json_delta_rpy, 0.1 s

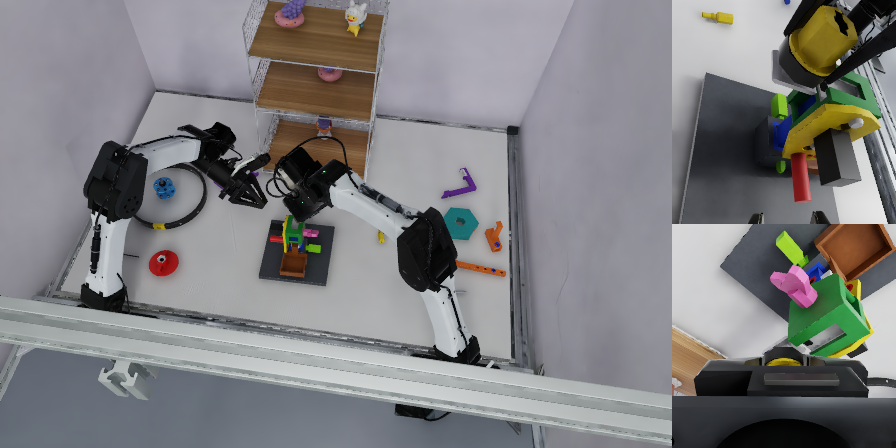R 305 3 154, 32 32 -89, -73 68 -2, 34. L 322 106 128, -32 -85 -43, -86 6 51, 21. Camera -390 -180 1202, 53 7 -84, 15 -99 1

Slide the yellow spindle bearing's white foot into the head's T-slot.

{"right": {"position": {"x": 0.1, "y": -0.5, "z": 0.3}, "grip": 0.00}}
